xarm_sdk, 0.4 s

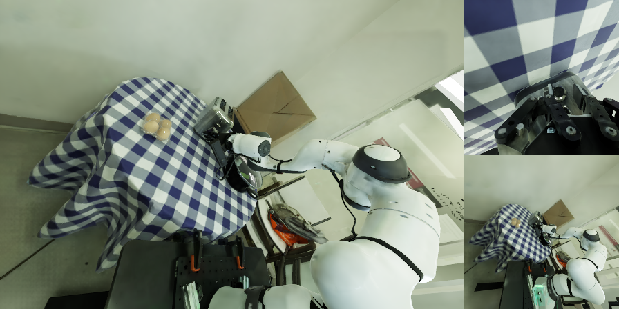R 674 44 54, 66 22 -72, 22 86 46, 35. Camera 74 422 461, 64 -63 -45, -15 -67 73
arm.set_servo_cartesian([674.3, 44.1, 54.4, 147.6, 31.1, 147.3])
arm.set_gripper_position(343)

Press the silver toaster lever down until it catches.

arm.set_servo_cartesian([621.6, 55.5, 117.4, 166.3, 31.5, 154.7])
arm.set_gripper_position(258)
